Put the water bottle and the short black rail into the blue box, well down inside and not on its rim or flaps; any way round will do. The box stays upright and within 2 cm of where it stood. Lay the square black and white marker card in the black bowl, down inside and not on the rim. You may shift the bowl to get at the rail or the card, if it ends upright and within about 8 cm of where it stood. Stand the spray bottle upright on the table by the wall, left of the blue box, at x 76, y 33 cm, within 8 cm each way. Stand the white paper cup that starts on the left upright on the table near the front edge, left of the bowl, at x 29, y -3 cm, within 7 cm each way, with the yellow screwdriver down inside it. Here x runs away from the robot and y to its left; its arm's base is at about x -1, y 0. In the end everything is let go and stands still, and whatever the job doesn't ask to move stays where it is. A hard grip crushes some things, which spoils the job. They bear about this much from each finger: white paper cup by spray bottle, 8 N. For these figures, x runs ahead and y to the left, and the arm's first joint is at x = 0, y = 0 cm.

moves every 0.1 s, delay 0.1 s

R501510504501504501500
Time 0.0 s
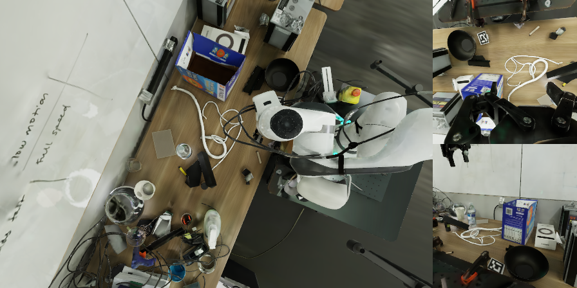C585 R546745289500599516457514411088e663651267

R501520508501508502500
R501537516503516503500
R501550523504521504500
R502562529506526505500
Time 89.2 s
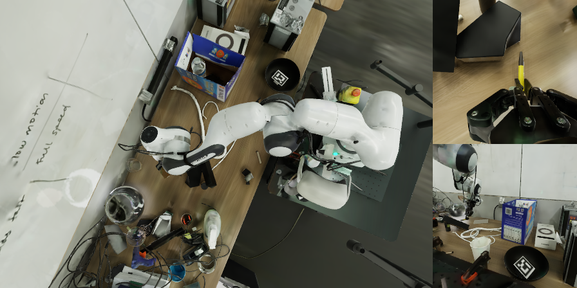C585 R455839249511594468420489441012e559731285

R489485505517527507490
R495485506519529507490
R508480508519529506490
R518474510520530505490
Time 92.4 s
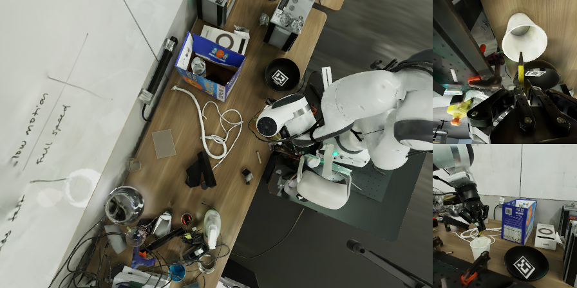C585 R578805318533586539422502563012e620649287

R487499496497498505490
R487500496497498505490
R490499497498498504490
R494499499498499502490
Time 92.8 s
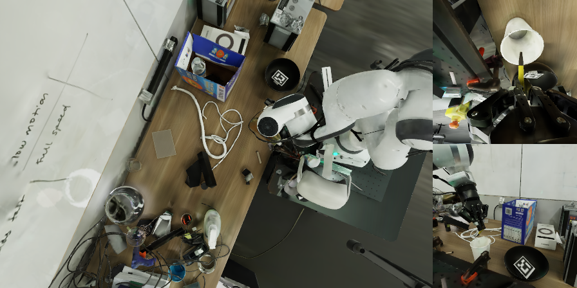C585 R576805317530587538421500562012e621649288

R497499500
hold
hold
hold
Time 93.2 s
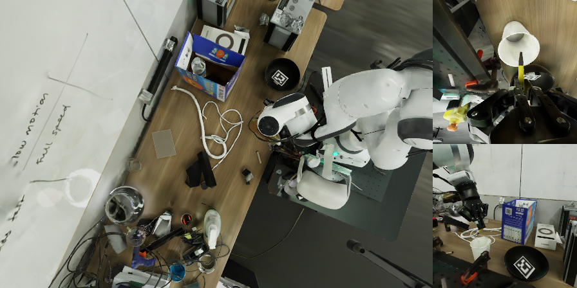C585 R574805316528588537421499561012e622649288

hold
hold
hold
hold
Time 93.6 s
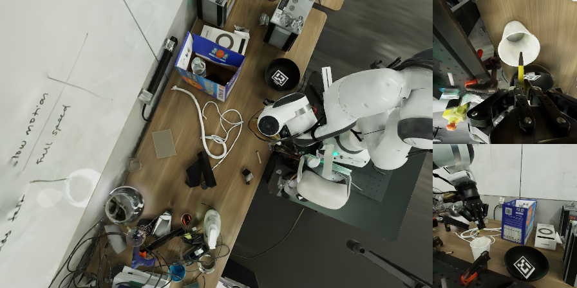C585 R575805317529588537421500561012e622649288

hold
R500514499
R500526499
R500544500
R501557502
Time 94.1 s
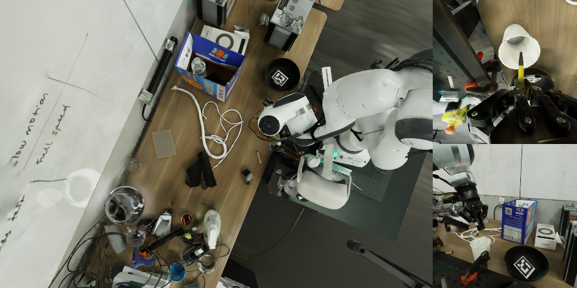C585 R574807316527589535420500561012e619650287

R501559504503501498490
R498556507505500498490
R495547509505500498490
R493540508505499499490
